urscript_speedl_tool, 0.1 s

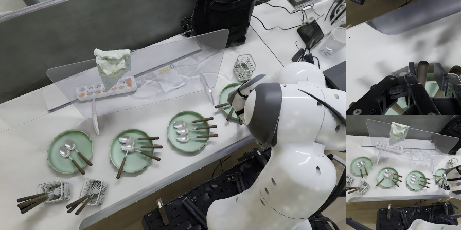R 370 990 372, -1 99 11, -100 0 -8, 34. Camera 1039, 0 92 38, 100 0 0

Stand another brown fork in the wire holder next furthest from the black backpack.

speedl(in_tool([0.000, 0.000, 0.000, 0.00, 0.00, 0.00]), a=5)
rq_move(158)
